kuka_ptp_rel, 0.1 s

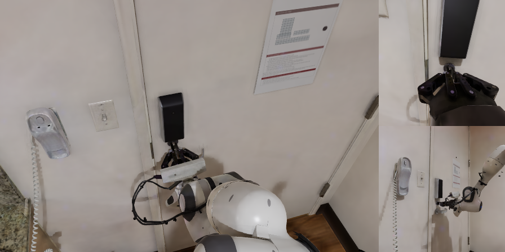R joints -37 49 24 -100 155 128 -10, 810 -160 119, 100 -1 -1, -1 -100 6, 11. Camera 144 -2 950, 65 -21 -73, -30 -95 0

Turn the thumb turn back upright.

PTP_REL {A1 -0.92, A2 -1.39, A3 0.26, A4 -2.55, A5 -0.06, A6 -0.99, A7 0.23}
GRIP(51.0)
